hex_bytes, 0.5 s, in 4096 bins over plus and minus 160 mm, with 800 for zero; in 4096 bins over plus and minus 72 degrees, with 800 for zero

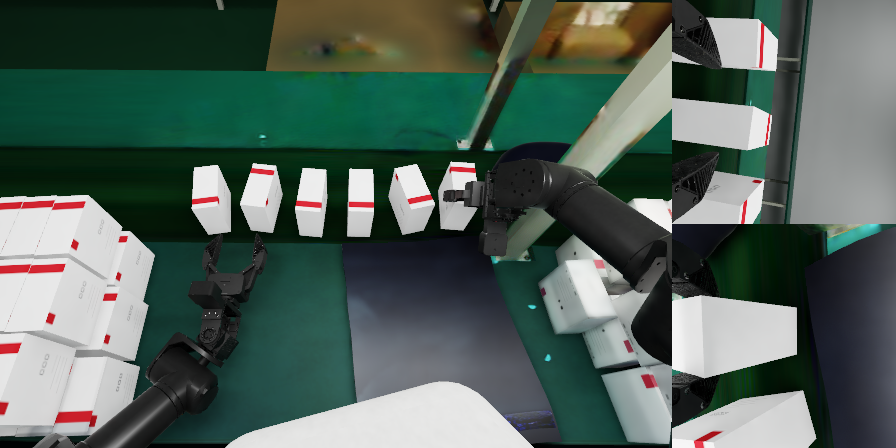R 325 766 517, -2 86 51, -100 -6 5, 60. L -230 747 403, 3 2 100, 100 -8 -3, 83. Camera 856, 0 87 50, 100 0 0

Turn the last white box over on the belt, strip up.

7FB7FF7F9800800800167800800800800800800189
